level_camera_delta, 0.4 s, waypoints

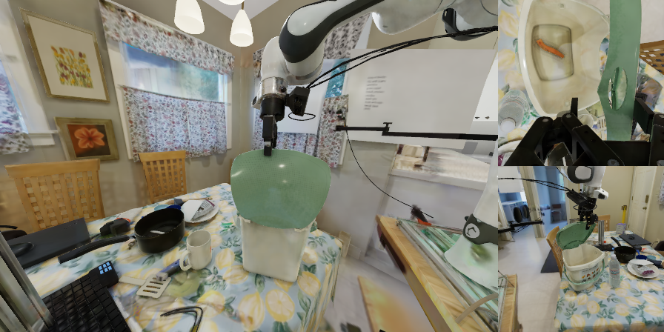R 65 85 435, -5 95 -30, -27 -30 -91, 67. Camera 483, 1 27 96, 100 -3 0

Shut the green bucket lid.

R513578564465500514499
